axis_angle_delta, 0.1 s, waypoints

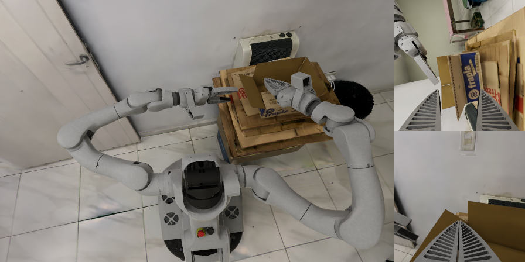R 371 -309 1041, 85 34 -41, 37 -93 0, 0. L 359 -164 981, 14 -97 -18, 14 20 -97, 79. Camera -195 30 1735, 46 -3 -89, -8 -100 -1

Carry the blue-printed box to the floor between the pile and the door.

right position: 0.2 -0.5 0.4; rotation: -0.71 -0.39 -0.58 0.5
left position: 0.2 0.1 0.0; rotation: -0.04 0.86 0.50 0.8; gripper: 8.0
